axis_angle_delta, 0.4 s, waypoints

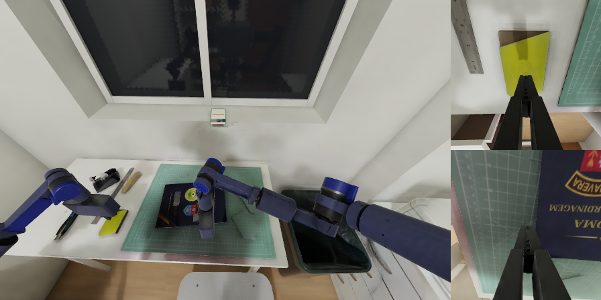R 379 69 52, 0 0 -100, 100 9 0, 0. L 399 496 61, 0 0 -100, -4 -100 0, 0. Base. Camera 131 0 713, 72 0 -69, 1 -100 0

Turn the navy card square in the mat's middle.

right position: 0.0 0.0 0.0
left position: 6.1 -7.5 0.2; rotation: -0.10 0.03 -0.99 24.7
base: 0.0 0.0 0.1
